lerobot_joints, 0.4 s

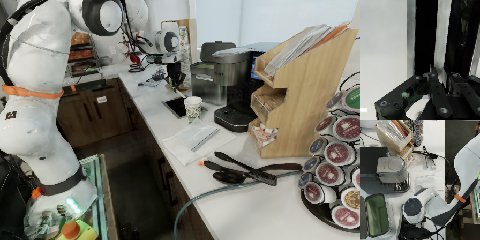R joints 3 29 32 -97 -17 122 130, 572 348 414, -1 2 -100, 100 2 -1, 14. Camera 199 -551 762, 34 80 -49, 90 -43 -10
{"j1.pos": 3.3, "j2.pos": 28.8, "j3.pos": 32.2, "j4.pos": -97.0, "j5.pos": -17.2, "j6.pos": 122.3, "j7.pos": 129.7, "grip.pos": 16}

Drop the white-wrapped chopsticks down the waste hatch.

{"j1.pos": 7.8, "j2.pos": 38.2, "j3.pos": 27.8, "j4.pos": -92.3, "j5.pos": -21.9, "j6.pos": 125.9, "j7.pos": 133.1, "grip.pos": 0}
